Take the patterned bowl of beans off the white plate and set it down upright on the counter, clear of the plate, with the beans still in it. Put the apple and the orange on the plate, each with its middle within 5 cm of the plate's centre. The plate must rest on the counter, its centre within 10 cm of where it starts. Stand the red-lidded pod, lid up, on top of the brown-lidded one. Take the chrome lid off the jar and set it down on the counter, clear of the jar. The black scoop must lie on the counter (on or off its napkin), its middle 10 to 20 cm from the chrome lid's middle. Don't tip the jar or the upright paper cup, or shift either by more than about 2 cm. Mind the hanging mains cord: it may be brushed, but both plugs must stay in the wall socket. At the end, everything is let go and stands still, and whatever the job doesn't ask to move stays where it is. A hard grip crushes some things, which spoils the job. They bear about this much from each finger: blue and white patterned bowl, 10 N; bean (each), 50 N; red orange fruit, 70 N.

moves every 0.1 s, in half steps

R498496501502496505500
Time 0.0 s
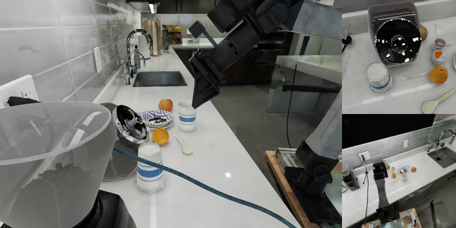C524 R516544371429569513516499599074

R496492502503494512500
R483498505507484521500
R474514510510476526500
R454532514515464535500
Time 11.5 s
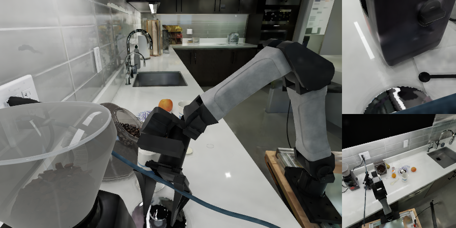C524 R493596323468552421408504540063

R496494500
R497494499
R499492498
R499492498
R499494498
R499494498
R499494498
R499494498
R501494497
R501494497
R501496497
R501496497
R501496497
R502496499
R502496499
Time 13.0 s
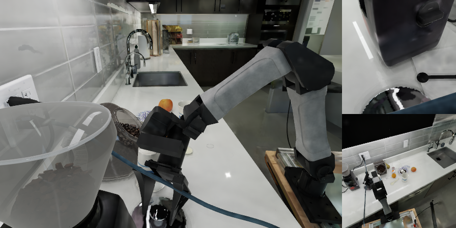C524 R493595323467552421409503540063

hold
R503480503490496502500
R503462507480494504500
R514432516467490508500
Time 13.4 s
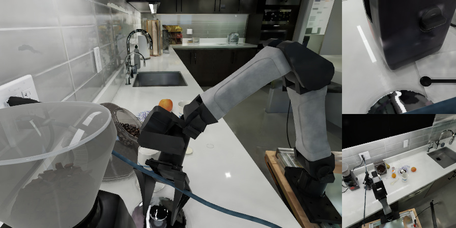C524 R493593322469548418408505538063

R523406527457488512500
R568408535465492511475
R616426534478492505475
R634452556483506492487
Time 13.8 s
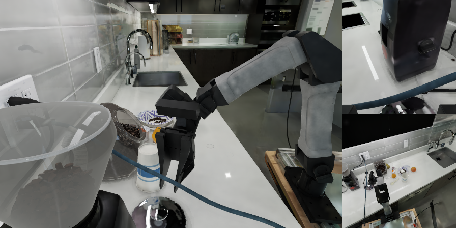C524 R501577329466532412407502537035

R624468583483518481508
R588482619477536469500
R560488640472546462500
R541502642466550454500
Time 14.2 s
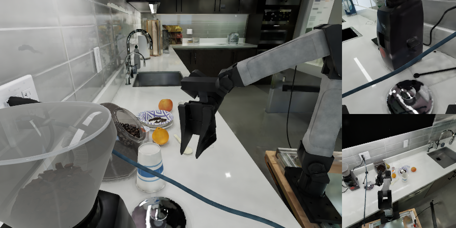C524 R511570347452527416415511552038

R529508638462552449500
R518498639460552450500
R514494640458554451500
R516490639457556453500
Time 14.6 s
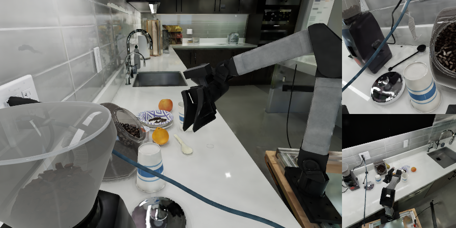C524 R513566376431526432442536573038

R516486639455558454500
R514488640455560454500
R510492646455560454500
R509496649455562452500
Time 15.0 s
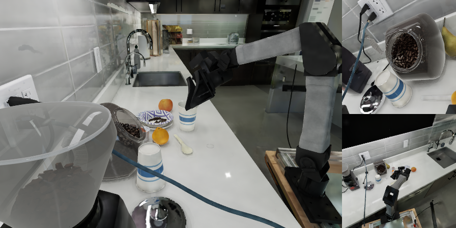C524 R514559400417527452472555579038

R509500654457564452500
R509502654455566452500
R510504655454568450500
R511512657452568451500
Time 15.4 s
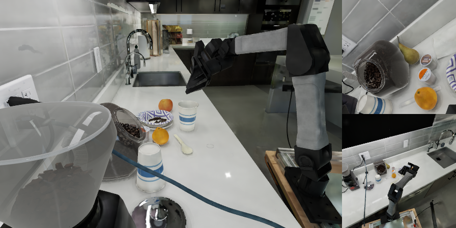C524 R514553426410535475506568573038

R514520658450568452500
R517554652451566454500
R521586646452562456500
R524640612457546462500
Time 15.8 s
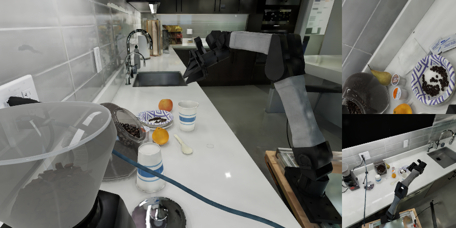C524 R514553451411545496535574558038

R522680584463530471500
R521676552471518478500
R514656542482510484500
R509608531491508489500
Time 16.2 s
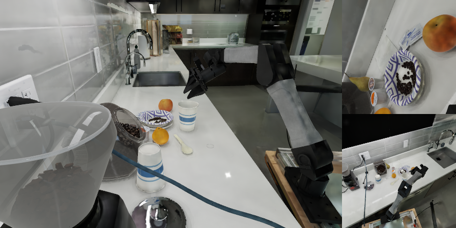C524 R516571458415552496545577545038

R508570523496506491500
R508548514497504493500
R509546511495504494500
R510546509494504492500
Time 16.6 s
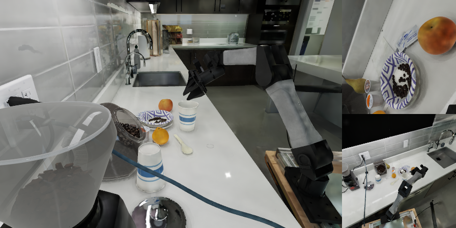C524 R516574460415552498546576546038

R510546509494504492500
R511546506492504492500
R511542504492504492500
R507530501493502494500
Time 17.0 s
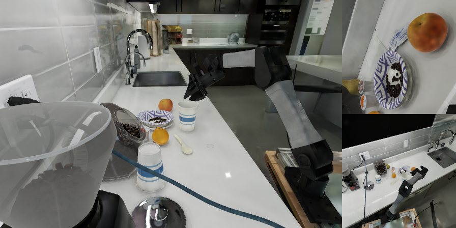C524 R517579461416555498549576543038

R502510499
R498496496
R498488496
R498488496
R498488496
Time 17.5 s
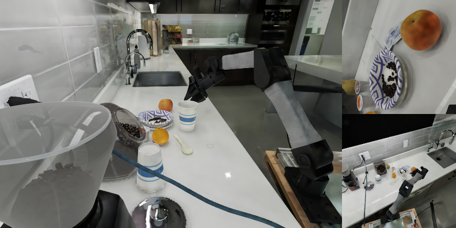C524 R518581461417556498550576542038

R498488496
R497488497
R497488499
R498488501
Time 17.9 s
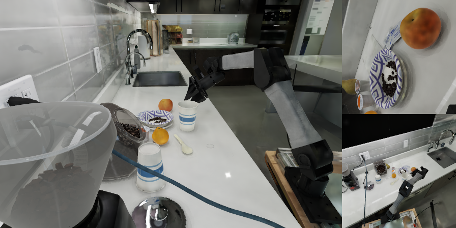C524 R518581460417556497550576541038

R499488503
R499490503
R498492501
R499496498
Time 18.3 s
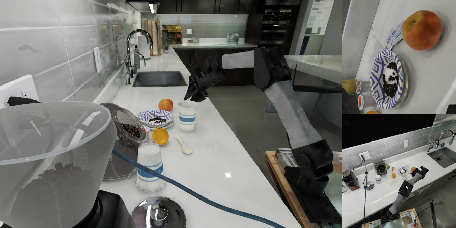C524 R518580461417556497550576541038

R499496498
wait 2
R482504508502500505488
R462510517505502506488
R436520533508504512500
R411530542507506515500
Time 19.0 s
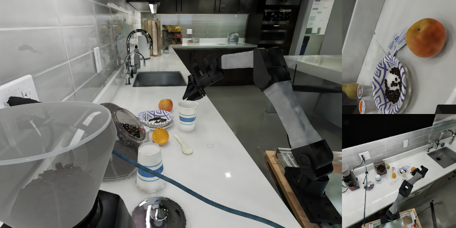C524 R514579463415553500548576544027

R398550546505508515500
R398568546500508515500
R420576536496510511500
R438576532494510507500
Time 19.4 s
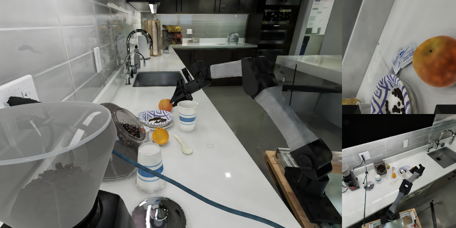C524 R500586467412547501542579544026

R465554524495510502500
R479536522498508501500
R488522518500506500500
R491520515
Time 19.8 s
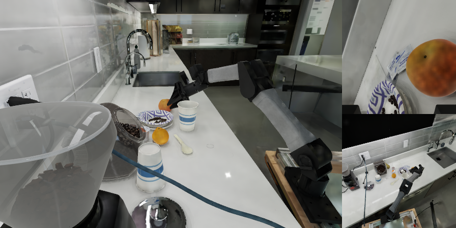C524 R497588469411546503542580543026

R491526510
R494532507
R496530506
R496526502
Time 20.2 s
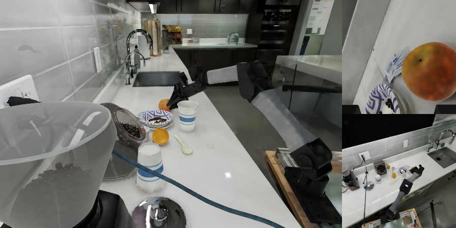C524 R497591470411546504543580542026

R497512499
hold
R497492499
R498492501
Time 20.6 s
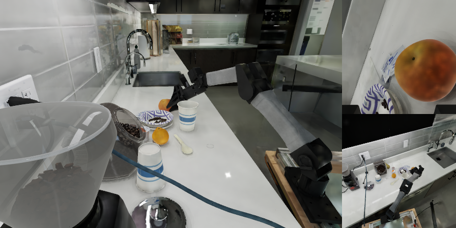C524 R496593470412547504544580541026

R500492500
R500492500
R500494500
R500496500
R502496499
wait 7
R492498492
R485496487498498501500
R478498481
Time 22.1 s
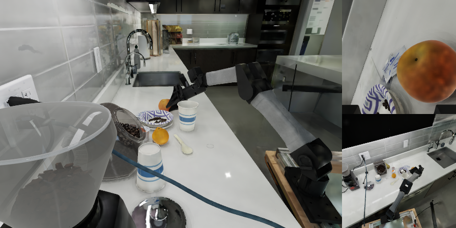C524 R495592469411546504544580541026

R474498476
R475500474497498499500
R479502477497498497500
R485500481498498495500
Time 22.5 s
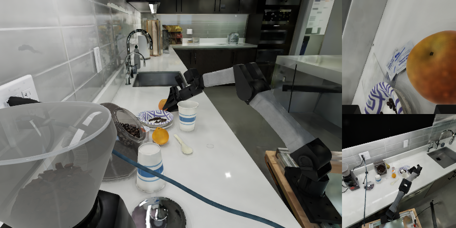C524 R491593465411546501543580542026

R490504483499500492500
R495508483498500490500
R496510482500500489500
R498512481500498489500
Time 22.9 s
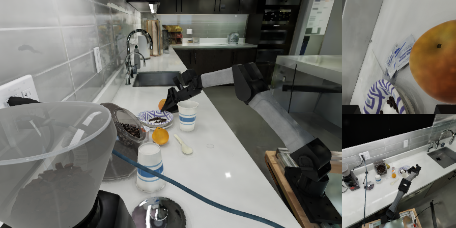C524 R490595463413549500545579541026

R499512478501498487500
R499514478501496487500
R500516476501498487500
R501512482501498488500
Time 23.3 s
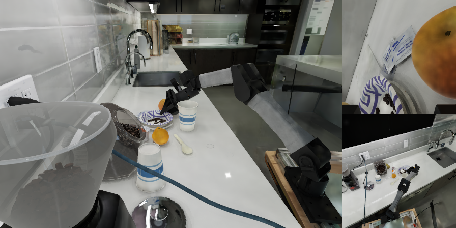C524 R489597460415553498547577542026

R502506490500500491500
R506504493499500494500
R506502495499500494500
R506502493499500494500
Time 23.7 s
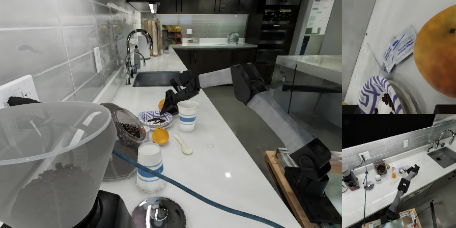C524 R489597460416554498548577542026

R506502495499500494500
R505502496
R505500496
R503500497
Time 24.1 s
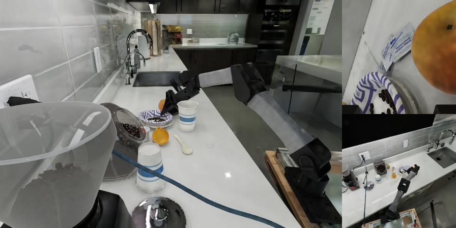C524 R490598459417556498550576542026

hold
hold
R497496499
R497496499
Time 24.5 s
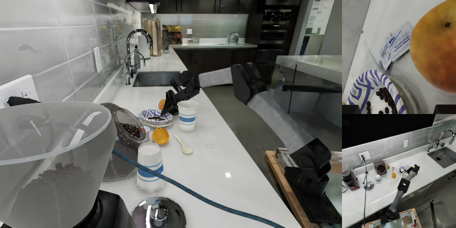C524 R490598459417556498550576542026

R497496499
R497496499
hold
hold
hold
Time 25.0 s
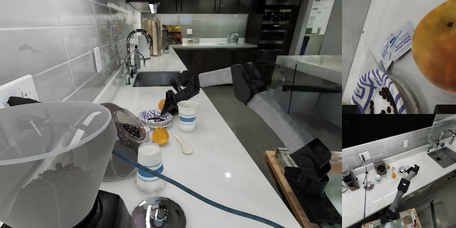C524 R490598459417556498550576542026

hold
hold
hold
R500500500500500500483
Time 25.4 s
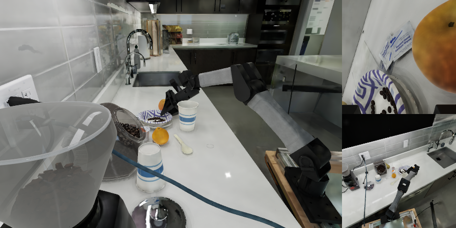C524 R490598459417556498550576542021

R500500500500500500483
R501498502501500502494
R499498503
R502498504
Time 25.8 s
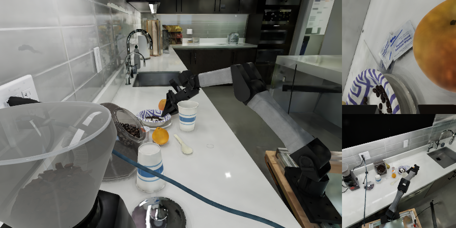C524 R490598459417556498550575542009

R502498504
R500480504501498506500
R500460504501496513500
R501440502500496515500
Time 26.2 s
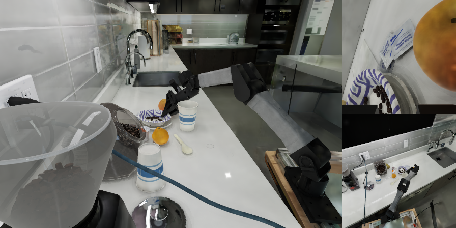C524 R490598458417556497549576542009

R501422497501496513500
R504420498500498511500
R508428499499498507500
R506448499
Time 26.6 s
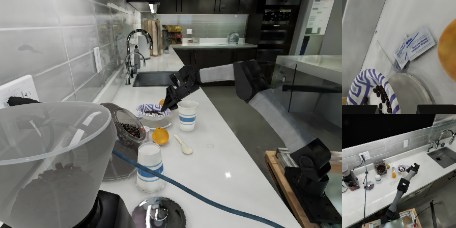C524 R489590457415553496546577544009

R506466499
R508480499
R507482501
R505482502
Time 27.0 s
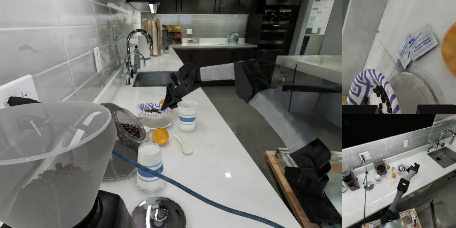C524 R489589457415553495546578543009

R506480504
R504482505
R502486504
R500492500
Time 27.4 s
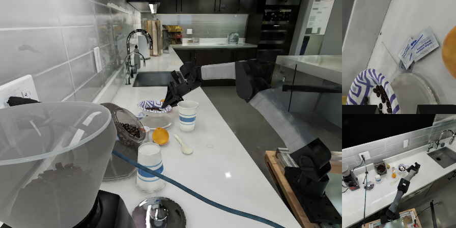C524 R490587458415552495545578543009

hold
hold
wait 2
R505480511502510499500
R511462526501520497500
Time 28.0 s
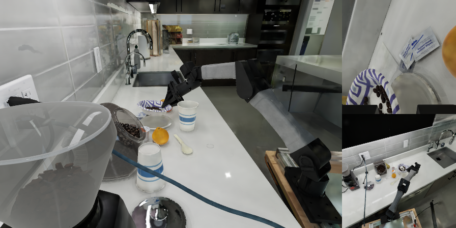C524 R490585458414551496545579541009

R527442545502536495500
R542436565501550493500
R567448582500556491500
R583468592500560491500
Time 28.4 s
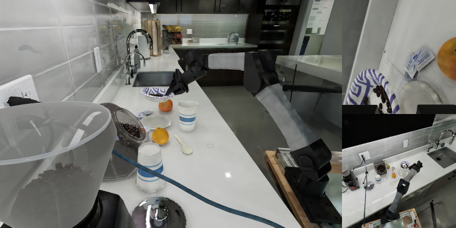C524 R496571465416552513553578533009

R597504595500550489500
R605536589498540490500
R608562581498528490500
R611576571496518491500
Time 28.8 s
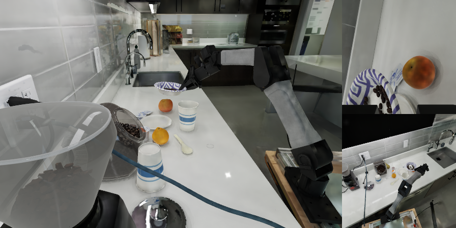C524 R513572477421555528561577520009

R607574564499510494500
R603572559503504497500
R600584552
R599598550498496496500
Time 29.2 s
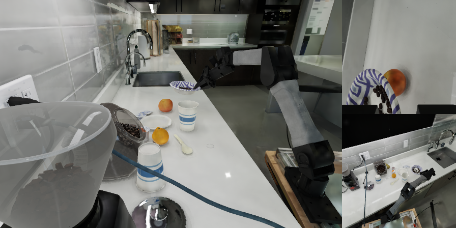C524 R531574487423554535562576518009

R584608541496494495500
R571610536493494494500
R542602521493494494500
R522590510496494495500
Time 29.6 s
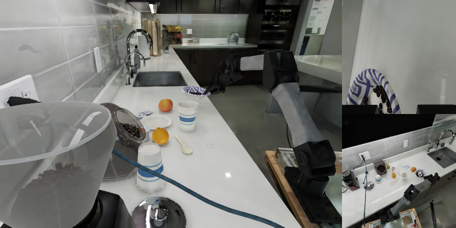C524 R544582493424555536563576517009

R503584501497494497500
R495588498495492498500
R497594497495494498500
R496594500495496498500
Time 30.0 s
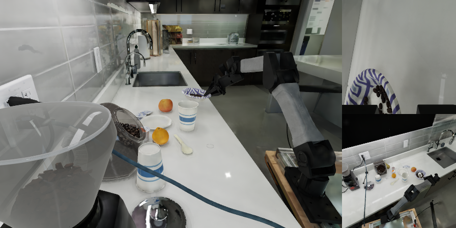C524 R544585493424554535562576519009

R497596499494496496500
R498592501494498496500
R496584502497498497500
R498580501494498496500
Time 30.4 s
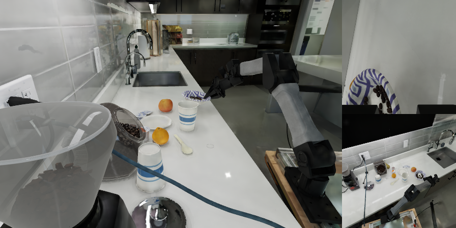C524 R544589493423554535562576519009

R497574499494498496500
R498568501494498496500
R498566501494498496500
R497568499494498496500
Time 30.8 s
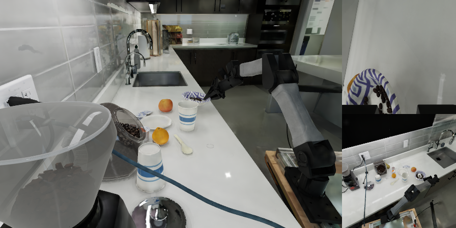C524 R544591494424554535562576519009

R499562498494498496500
R498546496495498498500
R498522496
hold
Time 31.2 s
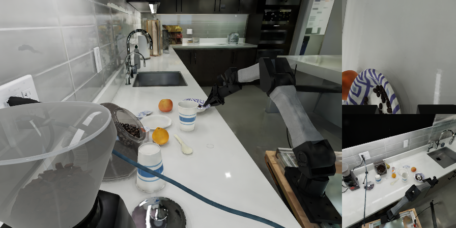C524 R544599493424557532563576516009

R496490502
R499490503
R500490500
R500492500
R502492499
R502492499
R500492500
R502492499
R500492500
R500492500
R501492502
R501492502
R501492502
R501492502
R501492502
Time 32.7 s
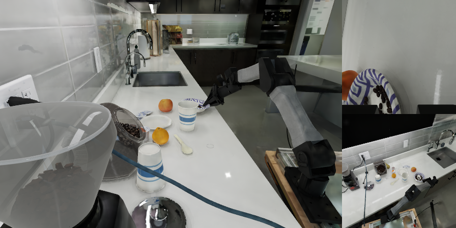C524 R543599493424556532563576517009

R500492500502500499525
R500492500502500499525
R500492500502500499513
R503498501
